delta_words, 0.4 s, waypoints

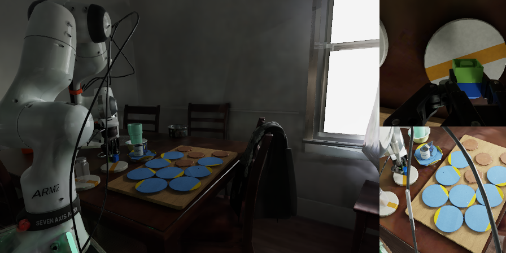R -394 378 1082, 2 100 2, 23 -3 97, 32. Camera 437, -1 21 98, 100 4 0

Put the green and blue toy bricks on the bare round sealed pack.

R left 3 down 23 away 10 tipnear 1 ccw 1 tipleft 2 close 32
